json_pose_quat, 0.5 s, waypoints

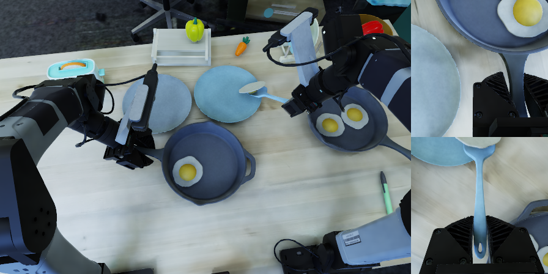R 371 -241 95, 27 17 -95, 60 -80 3, 17. L 298 134 46, -17 -55 -82, -97 24 5, 21. Camera 58 25 655, 41 -5 -91, -13 -99 0
{"right": {"position": [0.371, -0.241, 0.095], "rotation": [0.038, -0.936, -0.313, -0.155], "gripper": 0.017}, "left": {"position": [0.298, 0.134, 0.046], "rotation": [0.251, 0.594, -0.745, 0.170], "gripper": 0.021}}

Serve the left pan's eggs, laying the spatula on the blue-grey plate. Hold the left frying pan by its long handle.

{"right": {"position": [0.391, -0.227, 0.123], "rotation": [0.001, -0.947, -0.320, -0.027], "gripper": 0.000}, "left": {"position": [0.299, 0.134, 0.031], "rotation": [0.272, 0.587, -0.739, 0.188], "gripper": 0.000}}
